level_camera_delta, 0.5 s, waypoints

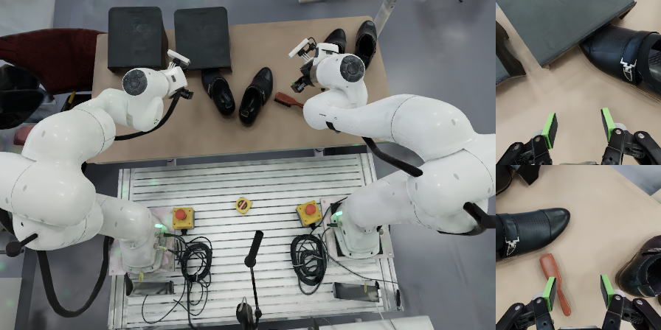R 182 1004 664, -24 84 48, 73 -17 66, 60. L -264 1042 641, 13 87 47, 92 7 -39, 60. Camera 1147, -1 95 32, 100 1 0

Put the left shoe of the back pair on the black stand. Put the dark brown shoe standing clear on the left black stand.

R600492565489560503478 L602470504482451492477
